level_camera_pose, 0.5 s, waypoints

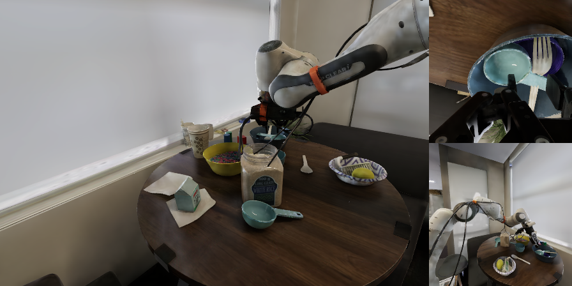R 208 299 814, 15 89 42, -94 1 33, 39. Camera 393, -3 38 92, 100 8 0
R552575453515589542406501533039

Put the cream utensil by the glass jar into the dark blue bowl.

R574574423500600500405500530034
